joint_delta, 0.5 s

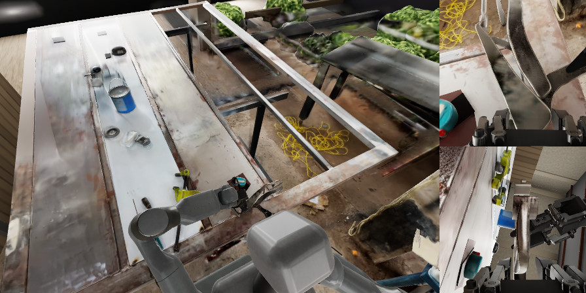R joints 39 -56 -122 132 -72 5 35, 302 -251 104, 91 40 3, -13 23 96, 33. L joints 124 81 -93 -103 -88 30 12, 365 -210 97, 5 -57 -82, -97 16 -17, 54. Camera -13 156 1178, 58 -28 -77, -44 -90 0

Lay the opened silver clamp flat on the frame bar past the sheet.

R499500501499500500502467 L500499500499500497498459
